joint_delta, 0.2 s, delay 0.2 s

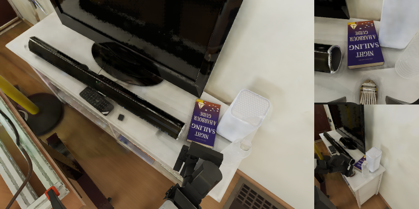R joints -10 78 34 4 -17 -14, 342 -17 65, 77 17 -61, 21 -98 0, 73. Camera 145 20 777, 38 25 -89, 58 -81 2

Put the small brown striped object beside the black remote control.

R514584466627548543501
